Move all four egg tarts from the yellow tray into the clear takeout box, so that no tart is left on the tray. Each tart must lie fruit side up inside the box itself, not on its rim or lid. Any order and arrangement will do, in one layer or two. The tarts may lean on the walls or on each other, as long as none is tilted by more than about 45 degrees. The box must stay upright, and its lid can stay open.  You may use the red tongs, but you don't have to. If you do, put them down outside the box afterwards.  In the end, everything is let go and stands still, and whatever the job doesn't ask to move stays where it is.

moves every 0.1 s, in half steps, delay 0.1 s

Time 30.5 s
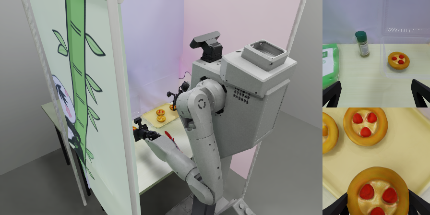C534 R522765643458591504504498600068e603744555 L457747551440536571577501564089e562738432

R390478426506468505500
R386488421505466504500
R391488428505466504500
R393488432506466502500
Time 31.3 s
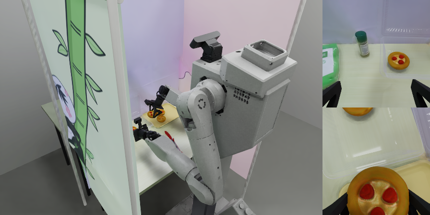C534 R481762613457589489459492591068e590740558 L457747551440536571577501564089e562738432

R424490457506478502500
R432488454503480503500e476482535
R441488461502484501500e485482543
R469492490503490500500
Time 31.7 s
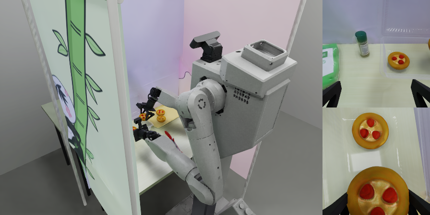C534 R466761602458589484445489583068e584737562 L457747551440536571577501564089e562738432

R481496510504496501500
R489498501
R496500499e503496515
R497498497e505498512
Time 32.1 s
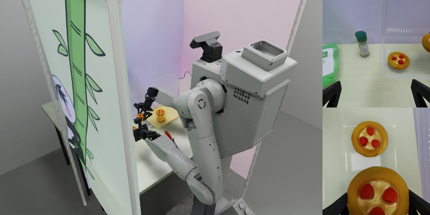C534 R465761603458589484444488582068e583736565 L457747551440536571577501564089e562738432

R500496503
R501496508
R501498506
hold
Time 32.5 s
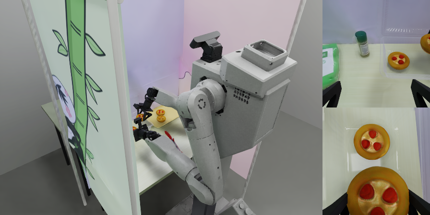C534 R465761602458589484444488582068e583735566 L457747551440536571577501564089e562738432

hold
R498512499499500494500
R497526497497500487500
R497540497494500482500
R497544497493500481500e483482533
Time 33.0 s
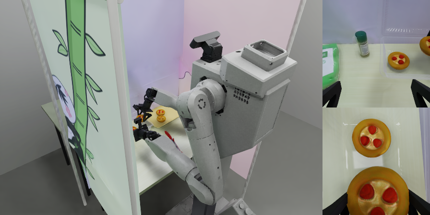C534 R465766603464592483444494582068e581734568 L457747551440536571577501564089e562738432

R495544496496500486500e490484528
R499542504498500490500
R504538511
R503538500
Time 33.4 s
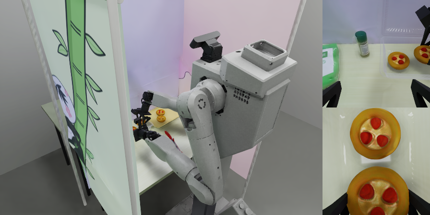C534 R465775603472594481444500583068e579732571 L457747551440536571577501564089e562738432

R501528496
R498518493e505500507
R499512492e506500508
R504508495
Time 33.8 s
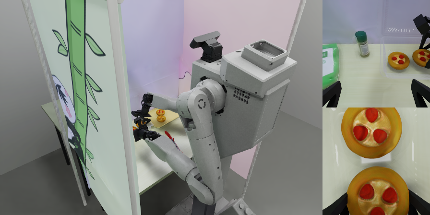C534 R464778601472594480443500582068e579732571 L457747551440536571577501564089e562738432

R502502504
hold
hold
hold
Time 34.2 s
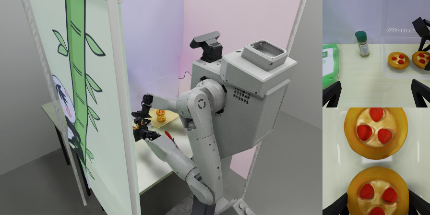C534 R464778602472594480443501582068e579732571 L457747551440536571577501564089e562738432

R500500500500500500524
R500500500500500500524
R500484500500500500515
R500468500
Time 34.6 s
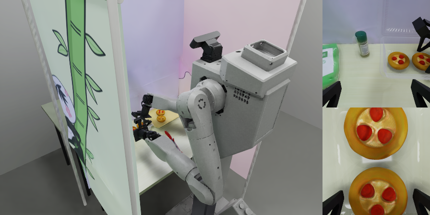C534 R465777602472594479444501583089e580732572 L457747551440536571577501564089e562738432

R500448500502498507500
R497432503506498515500
R509436495506500518500e540514508
R522448489506500518500e551520498
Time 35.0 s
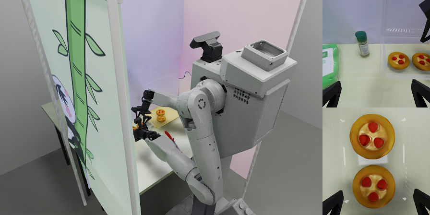C534 R463764603464592483444493582089e583733573 L457747551440536571577501564089e562738432

R534478487504500514500
R534494481504500511500
R523504485
R512508492
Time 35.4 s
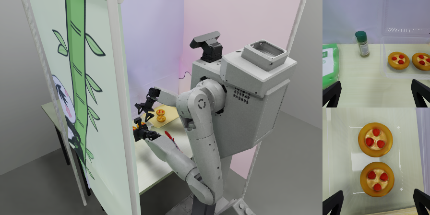C534 R469760600457589485445487582089e590736571 L457747551440536571577501564089e562738432

R503504497
hold
hold
R502498510e500500500
R512498541502496504500e500500497
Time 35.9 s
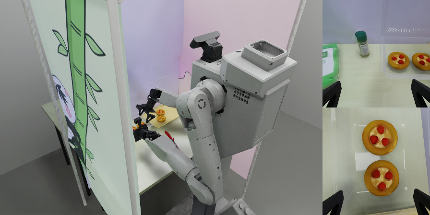C534 R469760602456589485444486582089e591736571 L457747551440536571577501564089e562738432

R528498583502494507500e498502496
R550508612503492505500e498502493
R574524621505490504500e500504490
R590538614504488501500e504506485
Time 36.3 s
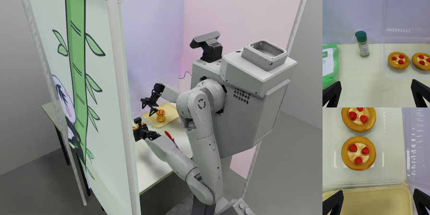C534 R478759624452587487441479578089e590736570 L457747551440536571577501564089e562738432

R597546599503488500500e504506485
R594546578501490498500e503506487
R580542554500492497500e503506487
R551532527500494497500e502504488
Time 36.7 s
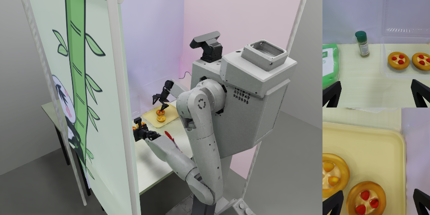C534 R499766644454587486436478574089e591737569 L457747551440536571577501564089e562738432

R516518500e499502492
R496506489
R495502491
R499502494
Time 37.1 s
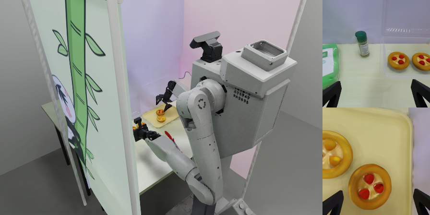C534 R500768645454588486435478573089e591737568 L457747551440536571577501564089e562738432

R501504496
R501504496
R501502496
R501502496
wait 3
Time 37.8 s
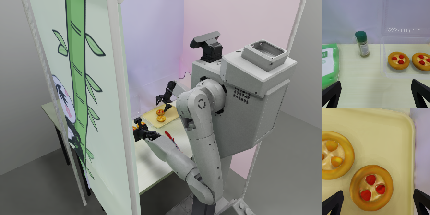C534 R501769644455588485434479573089e591737569 L457747551440536571577501564089e562738432

hold
R498512499494500495500
R498524499491500490500
R498534499487500487500
R495526503487500487500e500484544
R495522506492502491500e512488541
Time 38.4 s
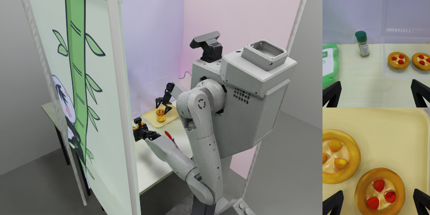C534 R499776641463589475432492573089e590736571 L457747551440536571577501564089e562738432

R506520518
R512516523
R507514511
R502506507
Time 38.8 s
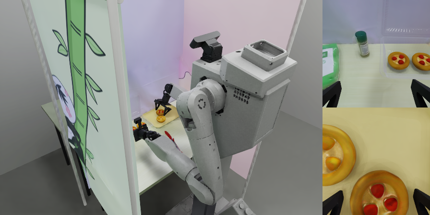C534 R500778643463590476433493574089e591735575 L457747551440536571577501564089e562738432

R502502504e512498510
Re511498509
R504498508
R505498512
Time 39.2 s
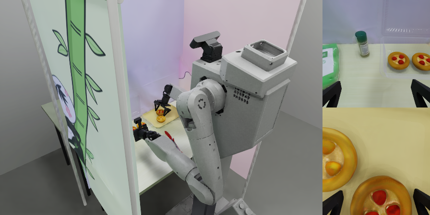C534 R500779642463590475432493573089e592735575 L457747551440536571577501564089e562738432

R504498508
R503500505
hold
hold
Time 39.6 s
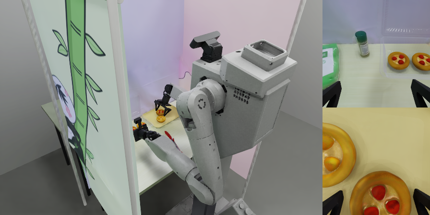C534 R500779643464590476433492573089e592735575 L457747551440536571577501564089e562738432

hold
hold
R500500500500500500471
R500500500500500500471
R500500500500500500484
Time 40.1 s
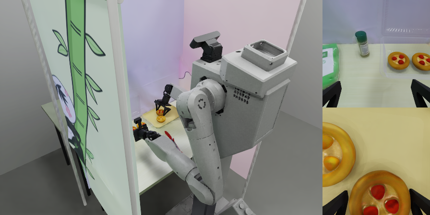C534 R500779643464590476433492574066e592735576 L457747551440536571577501564089e562738432

R500500500500500500495
R500500500500500500495
R500500500500500500495
R500482500502500501505
R500464500
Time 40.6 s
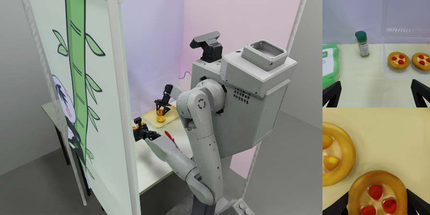C534 R500779643464590476433492574066e593735576 L457747551440536571577501564089e562738432

R496438499508500509500
R493424499516500516500e537508502
R475422477519500521500e539514491
R466434456519502521500
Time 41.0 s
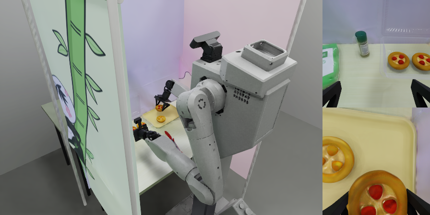C534 R497762642453587487436477573066e595737573 L457747551440536571577501564089e562738432

R436466424507508511500
R409490393493510502500
R394498381489512501500
R393494388490514502500e451500456
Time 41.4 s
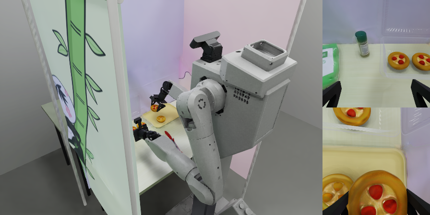C534 R480760623450586490443477579066e591738565 L457747551440536571577501564089e562738432

R404498399490514500500e457496470
R416500410490512500500
R424494429492512501500
R425490427493510502500
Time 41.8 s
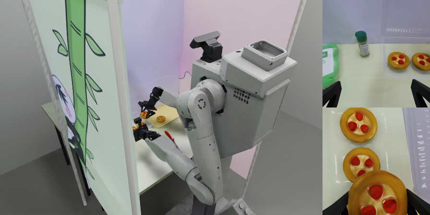C534 R467761608450586489450482585066e584738559 L457747551440536571577501564089e562738432

R436492434494508501500e471490494
R447494445494506501500e481490505
R468496473
R480496496500506500500
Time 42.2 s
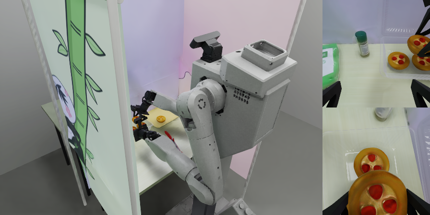C534 R456761597450586488454485588066e578736556 L457747551440536571577501564089e562738432

R486494491
R489494491e498498506
R494494495e502498510
R499496502
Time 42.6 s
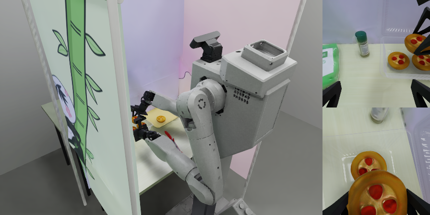C534 R454761595450586488454486588066e577736556 L457747551440536571577501564089e562738432

R501498506
R499496504
hold
hold
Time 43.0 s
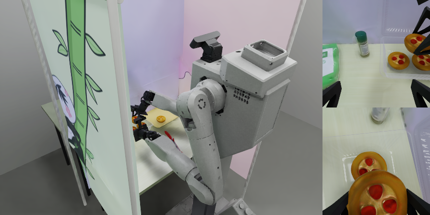C534 R455760595450586488455486588066e577736556 L457747551440536571577501564089e562738432

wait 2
R488508490499500494500
R477516481498500490500
R465520473497500487500
R458520465496500486500
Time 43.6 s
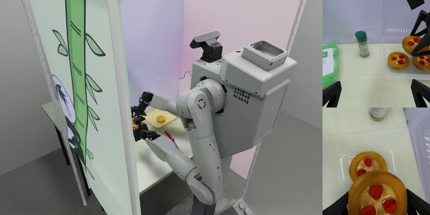C534 R451765593456589488455490589066e573734557 L457747551440536571577501564089e562738432

R468524473496500492500e471482510
R477526484e487490510
R496530499
R504530508
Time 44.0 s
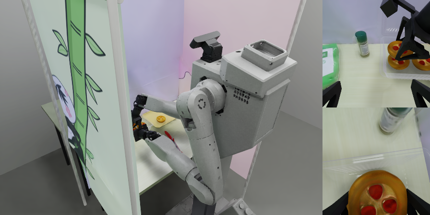C534 R446769589458590486454492589066e569732558 L457747551440536571577501564089e562738432

R504516501
R503506497
R500502497
R501504496
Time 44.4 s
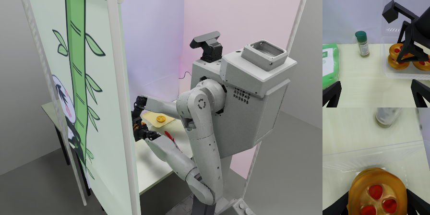C534 R447770590459590487455492589066e569732558 L457747551440536571577501564089e562738432

R501502496
hold
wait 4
R500500500501500498525
R500500500501500498525
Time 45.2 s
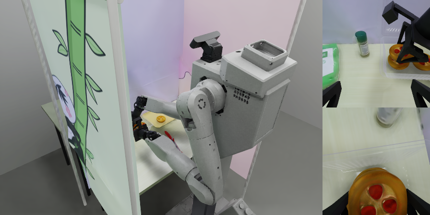C534 R447771590459590487455492589081e570732558 L457747551440536571577501564089e562738432

R499478502500500500516
R500460500
R521450512504500514500e541518516
R543446530508500528500e575534507
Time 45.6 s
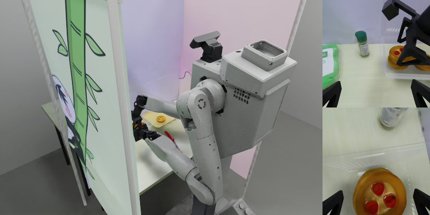C534 R448761590452587487454488588090e575734558 L457747551440536571577501564089e562738432

R587476549505508519500
R617514556499514504500
R630520556495518496500
R633512562494520495500
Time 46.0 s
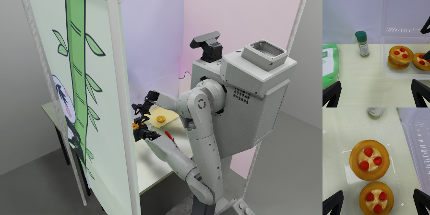C534 R466760600447584491462486591090e589739559 L457747551440536571577501564089e562738432

R627506569497520495500e577522486
R623510574495520493500e563518480
R599514562494518495500
R584520546494514495500
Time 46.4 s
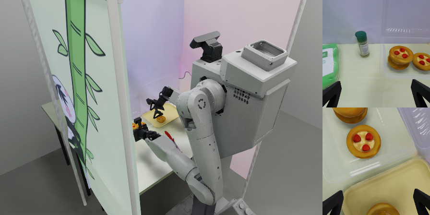C534 R490761615448585496475490596090e602743557 L457747551440536571577501564089e562738432

R567526545497512495500e523508482
R555532540498512496500e507506472
R524534515498508499500
R505534491496502499500
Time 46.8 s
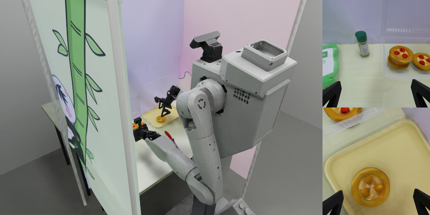C534 R501765625450587500484490598090e607744555 L457747551440536571577501564089e562738432

R500520490
R500508497e490500487
Re491500490
R497500497
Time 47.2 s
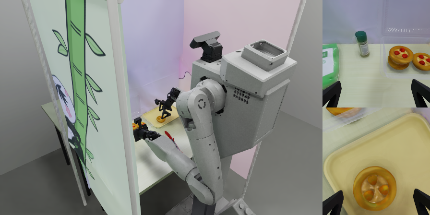C534 R502768624450587499484492598090e606744553 L457747551440536571577501564089e562738432

R498500496
R498500496
hold
hold
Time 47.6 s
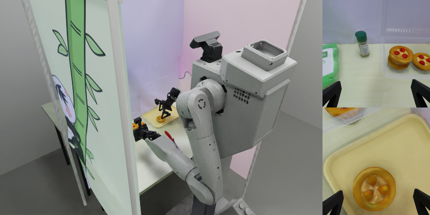C534 R501768623450587499484492598090e606744552 L457747551440536571577501564089e562738432

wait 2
R500514500497500495500
R500526497494500492500
R500536497492500488500
R497534503492502488500
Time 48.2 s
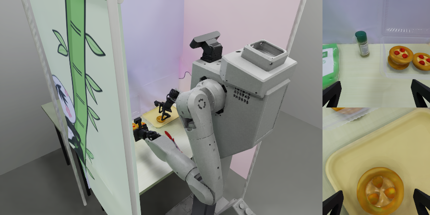C534 R502773621455589494483498599090e605744553 L457747551440536571577501564089e562738432

R498528506496500492500e477498496
R499524507e480500486
R493518499
R494518495
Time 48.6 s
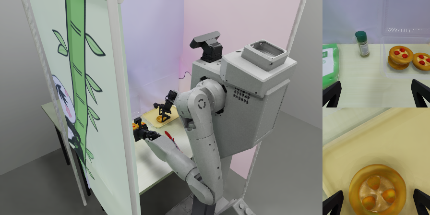C534 R501778623458591493483500599090e602744553 L457747551440536571577501564089e562738432

R498510499
R500504500
hold
hold
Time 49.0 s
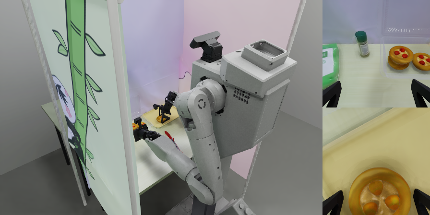C534 R501779623458591493483500599090e602744552 L457747551440536571577501564089e562738432

R500500500500500500471
R498500499500500500471
R500500500500502500484
R500500500500502500495
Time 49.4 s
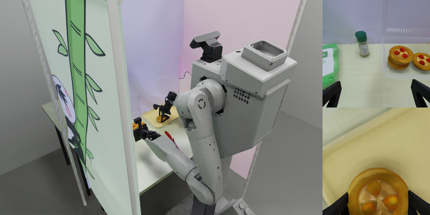C534 R501779622458591493483500599067e601744552 L457747551440536571577501564089e562738432

R498500499500500500495
R500500500500500500495
R500480500500500500505
R500462500502498501500
R493436499502492504500
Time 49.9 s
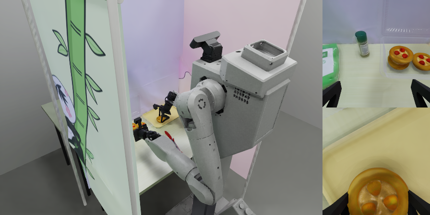C534 R501777621458590492483501598067e601744553 L457747551440536571577501564089e562738432

R487422500503488505500
R448426488506484508500
R414438472508482509500
R395458454506480508500
